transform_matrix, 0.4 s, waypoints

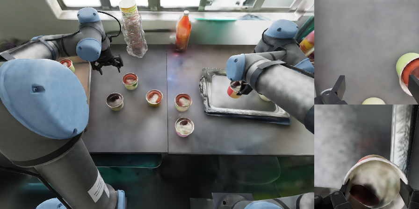R 517 -374 134, 1 0 -100, -100 9 -1, 69. L 632 256 105, 0 0 -100, 17 -98 0, 88. Camera 76 -3 748, 49 1 -87, 1 -100 -1
right matrix: -0.088 -0.996 0.007 0.517 -0.996 0.088 0.000 -0.374 0.000 -0.007 -1.000 0.134; gripper: 0.069
left matrix: 0.985 0.175 -0.001 0.632 0.175 -0.985 -0.003 0.256 -0.001 0.003 -1.000 0.105; gripper: 0.088

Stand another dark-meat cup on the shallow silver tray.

right matrix: -0.087 -0.996 0.005 0.555 -0.996 0.087 0.001 -0.489 -0.001 -0.005 -1.000 0.106; gripper: 0.070
left matrix: 0.985 0.174 -0.001 0.629 0.174 -0.985 -0.004 0.168 -0.001 0.003 -1.000 0.093
